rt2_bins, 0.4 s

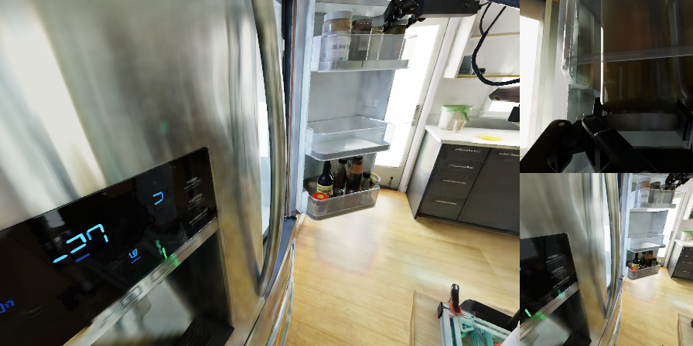R 421 -484 730, 53 -67 -52, 78 62 0, 63. Camera 322 455 607, 52 -74 -43, -82 -57 -3

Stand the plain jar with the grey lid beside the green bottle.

0 117 140 173 107 112 129 190
